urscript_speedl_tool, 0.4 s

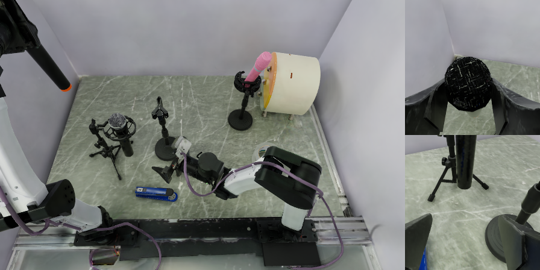R -123 719 346, -90 1 43, 43 -2 90, 84. L -395 320 464, -21 17 96, 98 0 22, 50. Camera 855, 2 85 52, 100 -2 0

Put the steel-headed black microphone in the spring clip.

speedl(in_tool([0.060, -0.034, 0.070, -0.12, 0.14, 0.01]), a=5) # right
rq_move(5) # right
speedl(in_tool([0.001, -0.003, 0.000, 0.00, 0.00, 0.00]), a=5) # left
rq_move(234) # left
